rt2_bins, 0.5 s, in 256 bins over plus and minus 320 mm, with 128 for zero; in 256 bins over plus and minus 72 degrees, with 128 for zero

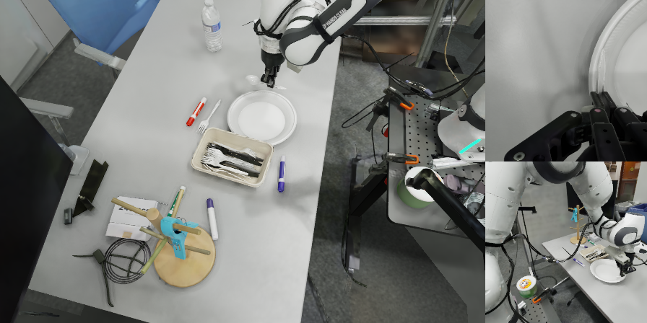R 600 -64 69, -2 -2 -100, 21 98 -2, 7. Camera 536 660 893, 10 -45 -89, -98 -21 -1

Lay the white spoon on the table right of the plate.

0 129 110 116 129 128 158 255
